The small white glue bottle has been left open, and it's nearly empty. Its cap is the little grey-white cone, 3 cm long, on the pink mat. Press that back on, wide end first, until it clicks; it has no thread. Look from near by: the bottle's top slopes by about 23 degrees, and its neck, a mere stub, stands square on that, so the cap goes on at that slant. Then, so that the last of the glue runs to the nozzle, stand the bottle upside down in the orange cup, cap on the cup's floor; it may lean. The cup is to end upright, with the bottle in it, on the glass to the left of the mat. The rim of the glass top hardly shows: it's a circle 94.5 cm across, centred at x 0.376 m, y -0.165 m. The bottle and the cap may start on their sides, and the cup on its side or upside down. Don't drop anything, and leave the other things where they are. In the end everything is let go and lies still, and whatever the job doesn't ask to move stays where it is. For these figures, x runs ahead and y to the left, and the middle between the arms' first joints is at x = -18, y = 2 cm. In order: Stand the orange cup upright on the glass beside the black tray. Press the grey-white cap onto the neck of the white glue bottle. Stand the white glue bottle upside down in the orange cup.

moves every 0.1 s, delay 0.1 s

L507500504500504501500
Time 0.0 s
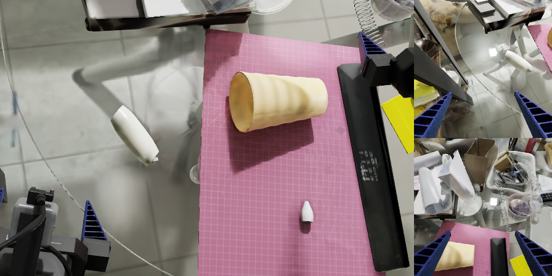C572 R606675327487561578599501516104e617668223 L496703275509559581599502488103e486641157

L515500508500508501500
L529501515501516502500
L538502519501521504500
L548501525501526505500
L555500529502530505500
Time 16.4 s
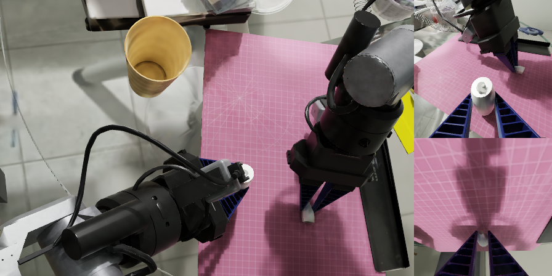C572 R594727274494589455599500487018e636642263 L564716285582541540543500410034e457653227

R491463504514494505490
R486469504523490509490e539480487
R482477505529488512490e539482480
R481480501529486512490
R480480501529486512490
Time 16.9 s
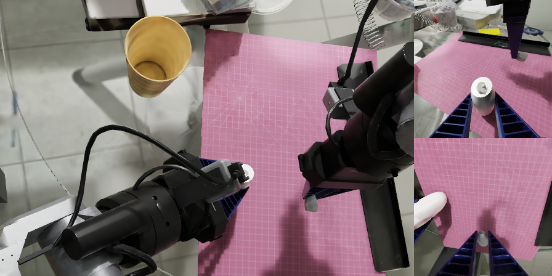C572 R588713278485598489599516504018e652634256 L564716285582541540543500410034e457653227

R480481501530487512490
R480482499529488512490
R480483498528488512490
R480484497528487511490
R481485496528487511490e513504448
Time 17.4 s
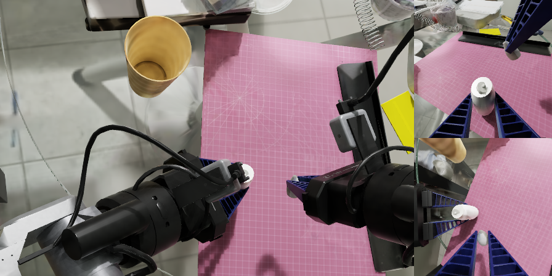C572 R578702282460584537589525539018e666632238 L564716285582541540543500410034e457653227

R481487496527488511490e509505444
R484488498527490511490
R484489500527489511490
R486492500527489511490
R486492502528490511490
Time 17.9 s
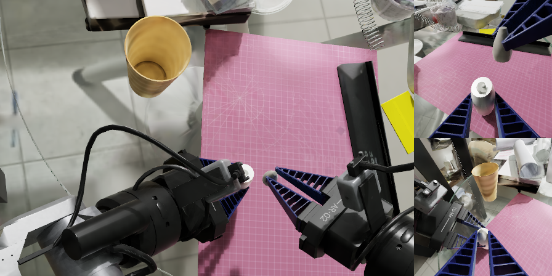C572 R567693282433543560571513569018e667636212 L564716285582541540544500410034e457653227

R490496502525491509490
R493498503523492508490
R501507501514496505490
R508515499505500502490
R506511499
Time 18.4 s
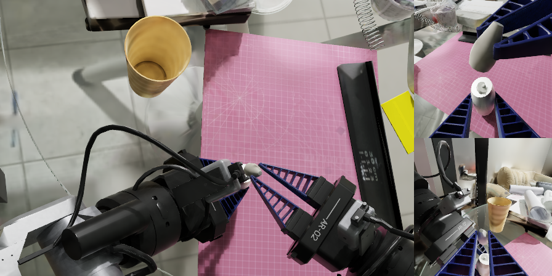C572 R562691282420508559559494581019e651649191 L564716285582541540543500410034e457653227

R503504500
hold
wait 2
R502507498499500498490
R505514496497500496490
R503517498497500497490
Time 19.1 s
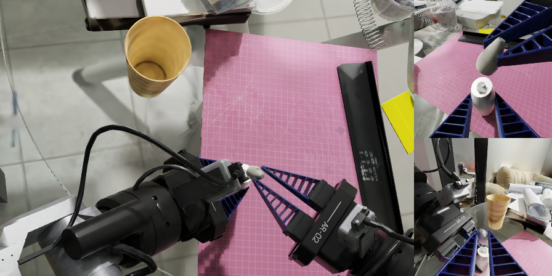C572 R563694282420509560559494580019e649650190 L564716285582541540543500410034e457653227

R499515500498500498490
R496514503
R496514504
R497514503
R498513502
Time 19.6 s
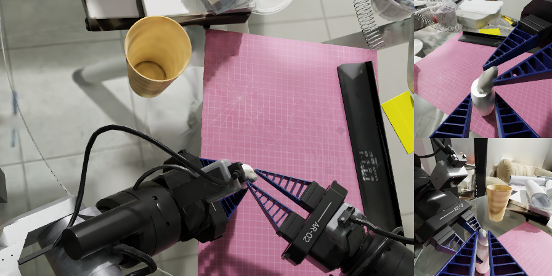C572 R563701282421513560559494580019e648652192 L564716285582541540544500410034e457653227

R499511501
R500512500
R500509499
R501509499
R501508499
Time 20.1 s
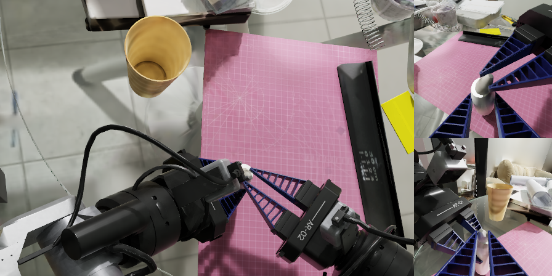C572 R562703283420511559559494581019e645653192 L564716285582541540544500410034e457653227

R501508499
R501508499
R501508499
R501508499
R501508499
R501508499
R501508499
R501508499
R501508499
R501508499
R502506499
R502503498
R502500498
R502498498
R501497498
R501495498
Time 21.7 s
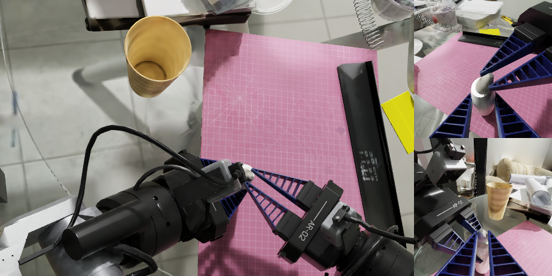C572 R563703283421513560559494580019e647653192 L565716285582541540543500410034e457654227

R500496499 L498501501
R499496500 L497501502
R499497500 L497501503
R499497500 L497501502
R499497500 L496502502
R499497500 L497502502
R499497500 L497501502
R499497500 L496502502
R499497500 L496502502
R498498500 L496502502
R498498500 L496502502
R499498500 L496502502
R499499500 L496503502
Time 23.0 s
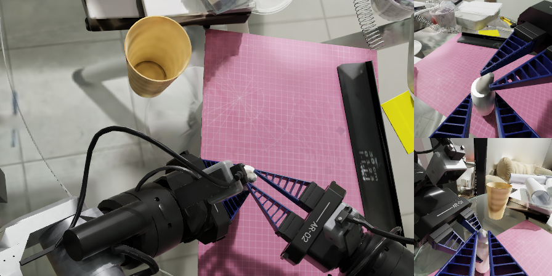C572 R563702282421514560559494580019e648652192 L565715284583540539543499410034e457654227

L496503502
L496503502
L496503502
L496503502
L496503502
R498502501 L496503502
R497505502 L496503502
R498504501500500500522 L497502501
R500502500500500500522
R501503500500500499517
R505510501498501498500
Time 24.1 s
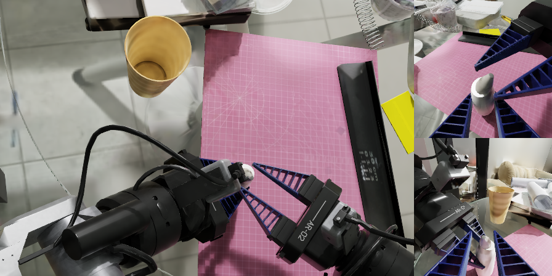C572 R561701283420510559558494581037e646653192 L565716285582541540544500410034e457653227

R505510501498501498500
R506510500498501497500
R504507500
R508500494500501499522
R514494489500501500522
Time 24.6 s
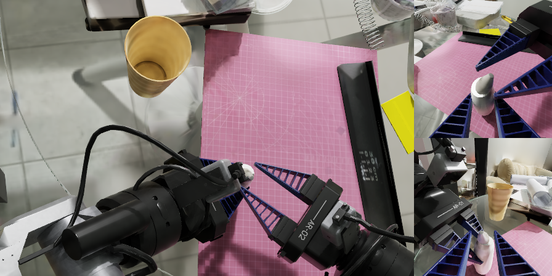C572 R562702282420513559559494581042e648652193 L565716285582541540544500410034e457653227

R519481493500497499513 L499492500
R520470499502493498500 L499483500
R510458520505486496500 L500468503496497494490
R499451536506480495500 L502454507493495489490
R495451540507480495500 L498460511487492482490
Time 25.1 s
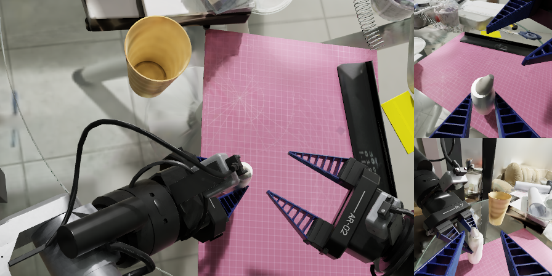C572 R569689285413514547546490588058e661642200 L563710285582542540546493412034e454651226

R495459533506482496500 L495468513482489476490
R497473524504488497500 L491477515481489477490
R500483518503493498500 L493477514480489477490
R500493507501496499500 L493477514480488476490
R501498504 L493477513480488476490
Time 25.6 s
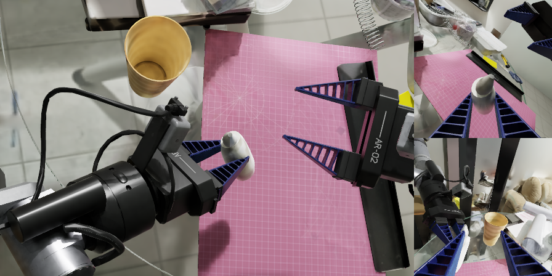C572 R567672297405515526523481595058e669633226 L558697291586522547550444435034e448642234

L492477513480488476490
L492476514480488476490
L492477514480488476490
L492477513480488476490
L492476513480488476490
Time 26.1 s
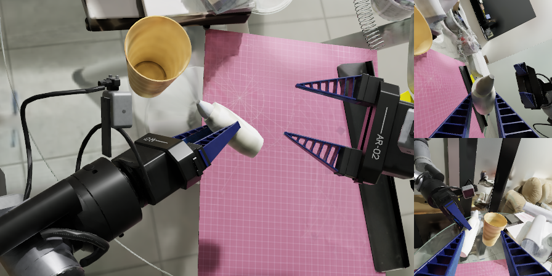C572 R567672298405515525522481596058e669632227 L552688298579508561528407475034e448641235

L493474513480488475490
L494475512482489477490
L495477510485490480490
L497481508490493485490
L499485505494495489490
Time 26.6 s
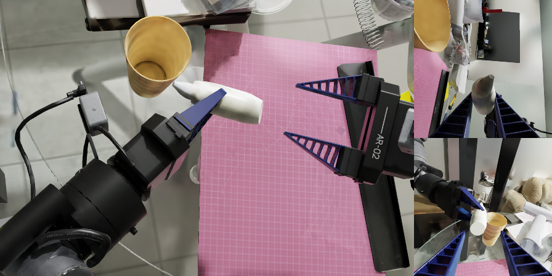C572 R567672298405516525522481596058e669632227 L547680304567503574493401511034e447642230

L500489503497497494490e501504493
L502491501
L502492502
L502492501
L502492501
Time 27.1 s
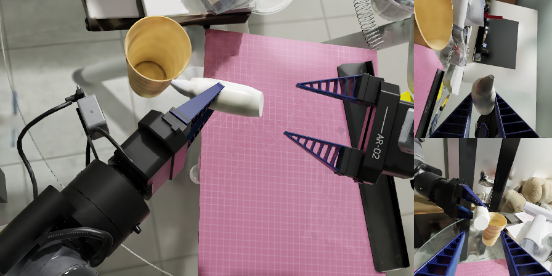C572 R567672298405516526522481596058e669632227 L547679305565503576486402516034e447643228

L502492501
L501494501
L501497501
L500498501
hold
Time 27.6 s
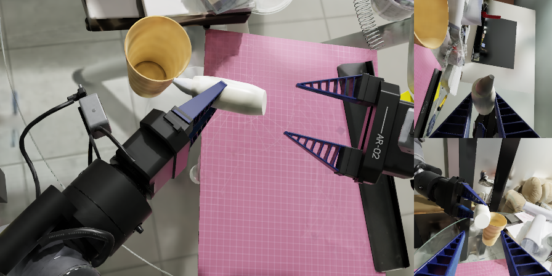C572 R567672298405516526522481596058e669632228 L547677305565502576485402515034e447643228

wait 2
R493500501
R485500502
R479500502501498501500
R478501502
R482502504
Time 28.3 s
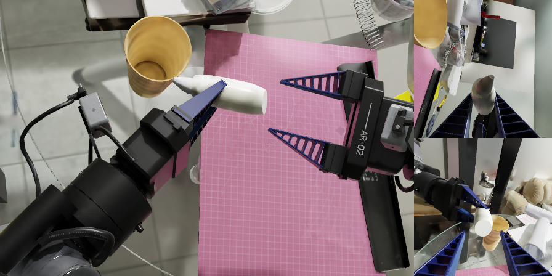C572 R561673299404515525522481596058e667634231 L547677305565501576485402515034e447643228

R484502503
R491501502500500500460
R496500500500500500460
R499500499500500500460
R499500499501499500466
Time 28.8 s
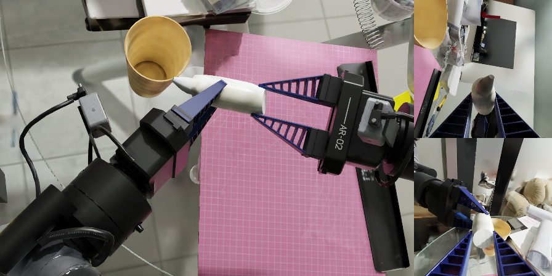C572 R556673300404515525522481596034e665636234 L547677305565501576485402515034e447643228

R499500499501499500466
R499499499500500500466
hold
hold
hold
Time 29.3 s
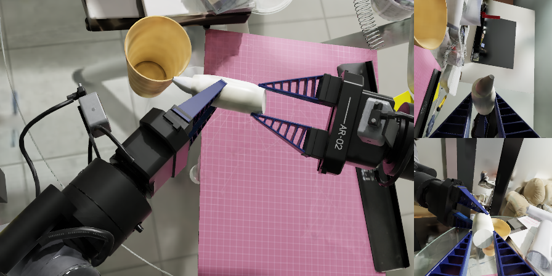C572 R556673300404515525522481596034e665636234 L547677305565501576485402514034e447643228

hold
L501500499500500500526
L501500499500500500526
L500500500500500500522
L500501500500500500505
hold
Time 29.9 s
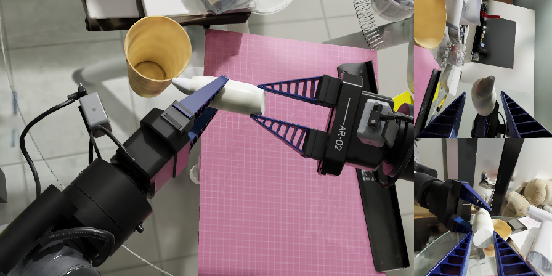C572 R556673300404515525522481596034e665636234 L547676305565501576485402514059e447643228

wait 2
L494500493
L488500486
L479501476
L474499470
R498497503501498496490 L478499474
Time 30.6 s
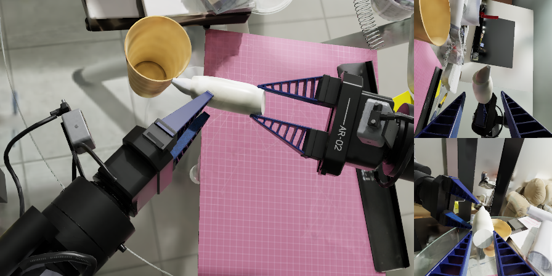C572 R556673300404515525522481596034e665634236 L541676298565500576485402513059e443640225

R495492505502496492490 L486499481
R488482510504492484490 L493499491
R484479512504490478490 L498500497
R482478514507488477490
R489488507505491484490
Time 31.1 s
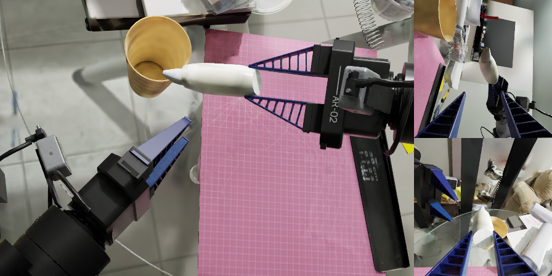C572 R551668305409539516506475597034e664614254 L536676292565501576485402514059e440635221

R489489511505491481490
R486492515505489473490
R480485522508486471490
R483491521507487470490
R483492522506488471490
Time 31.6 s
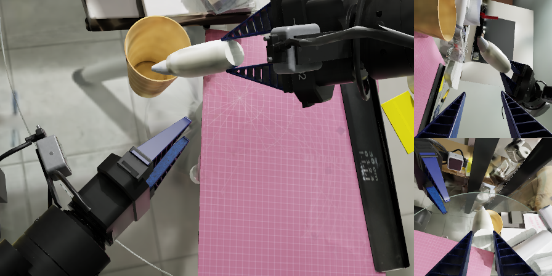C572 R544664311433574504474471592034e644590274 L536676292565501576485402514059e439635221

R482496522506488471490
R482499522506488471490
R484504521506489474490
R486507520505491477490
R492511513503495485490
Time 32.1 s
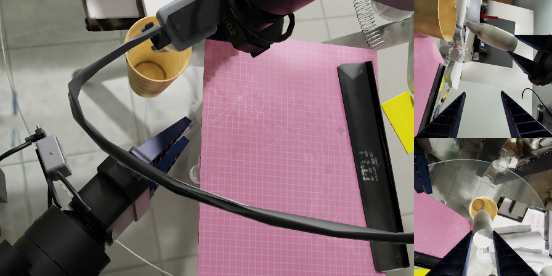C572 R535665320477597502441484580034e607582283 L536676292565501576485402514059e439635221

R496510508502498494490
R502506505
R501503501
hold
hold
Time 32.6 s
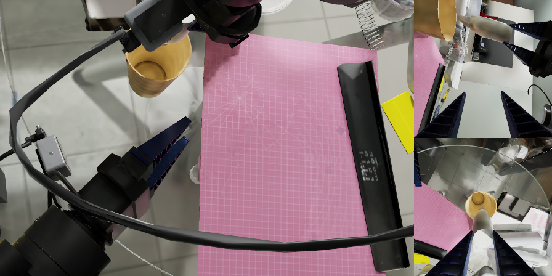C572 R533668322486599504437488577034e594585282 L536676292565501576485402514059e439635221

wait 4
R498508501
R495517501
R493529500
R494535501
R498541500
R500544500
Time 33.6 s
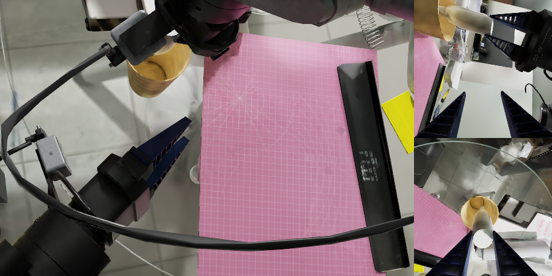C572 R531681323487599504437488577034e590592282 L536676292565501576485402514059e439635221

R501543500
R500540500
R500530501
R500522500
R500516501
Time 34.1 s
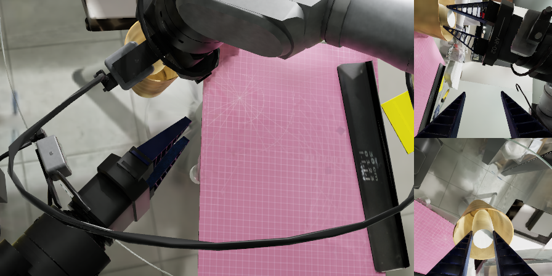C572 R531700323487599504437489577034e587604282 L536676292565501576485402514059e439635221

R500515500
R500508501500501500514
R500502500500501500510
R500501499500500500508
Re503504500
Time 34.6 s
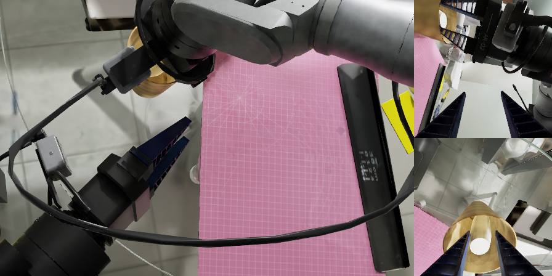C572 R531705323487599504438488577042e586607281 L536676292565501576485402514059e439635221

Re503504500
R499500498
hold
hold
hold
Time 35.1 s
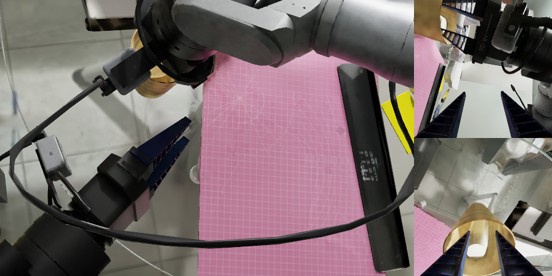C572 R531705323487599504437488577042e586608281 L536676292565501576485402514059e439635221

hold
hold
R500492499
R500482499
R499467501
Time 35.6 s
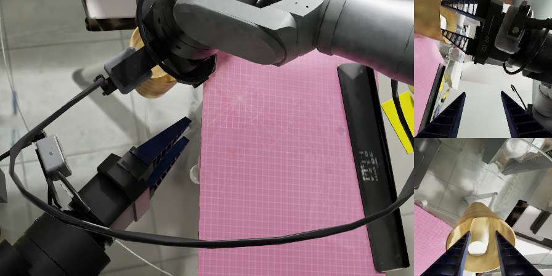C572 R531703323487599504438489577042e587606281 L536676292565501576485402514059e439635221

R499458501
R498453501
R497453500
R497464500
R498475501
